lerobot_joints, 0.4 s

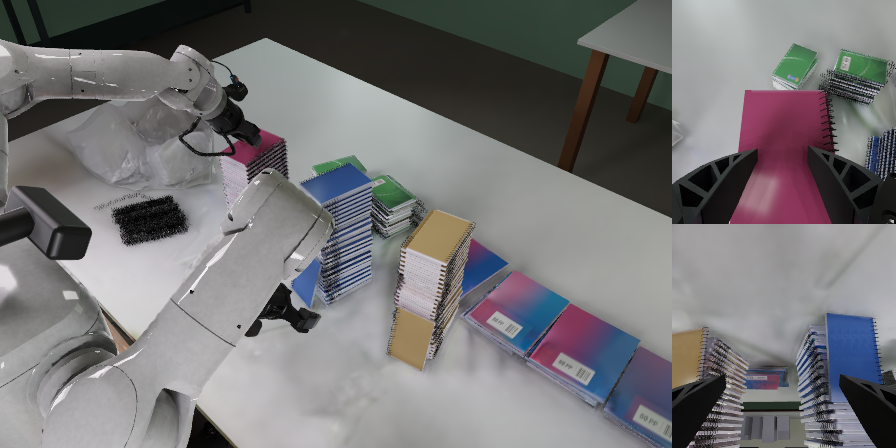R joints 27 -91 -52 -115 -11 39 48, 440 -14 140, 71 -4 -71, 5 100 -1, 89. L joints 137 44 -129 -87 -152 34 38, 590 311 304, 56 7 -83, 13 -99 0, 51. Camera -70 -608 1038, 54 52 -66, 70 -72 -1
{"right_j1.pos": 27.1, "right_j2.pos": -90.8, "right_j3.pos": -51.5, "right_j4.pos": -114.8, "right_j5.pos": -11.4, "right_j6.pos": 39.2, "right_j7.pos": 48.2, "right_grip.pos": 99, "left_j1.pos": 136.5, "left_j2.pos": 44.2, "left_j3.pos": -129.4, "left_j4.pos": -87.1, "left_j5.pos": -151.7, "left_j6.pos": 33.7, "left_j7.pos": 38.0, "left_grip.pos": 57}

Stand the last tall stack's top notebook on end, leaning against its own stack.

{"right_j1.pos": 27.1, "right_j2.pos": -90.8, "right_j3.pos": -51.5, "right_j4.pos": -114.8, "right_j5.pos": -11.4, "right_j6.pos": 39.2, "right_j7.pos": 48.2, "right_grip.pos": 100, "left_j1.pos": 137.0, "left_j2.pos": 44.1, "left_j3.pos": -129.4, "left_j4.pos": -87.2, "left_j5.pos": -151.3, "left_j6.pos": 33.4, "left_j7.pos": 37.6, "left_grip.pos": 56}
